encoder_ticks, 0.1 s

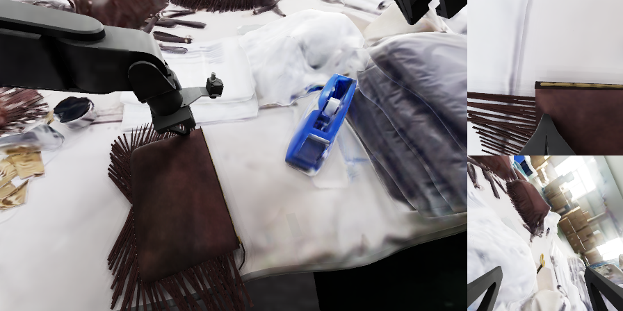R joints -100 66 93 -132 -34 -18 45, 551 -188 296, 94 34 -10, 26 -48 84, 85. L joints 94 -43 -110 120 86 9 -66, 464 137 25, 6 -11 -99, -92 -38 -1, 0. Torso joints 160. Base. Camera 218 23 337, 52 1 -86, 2 -100 0
916,2793,3101,542,1661,1838,2557,85,3123,1554,797,3411,3029,2149,1292,0,160,0,0,2048

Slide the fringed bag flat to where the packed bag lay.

916,2793,3101,542,1661,1838,2557,85,3133,1555,805,3415,3050,2136,1275,0,160,0,0,2048
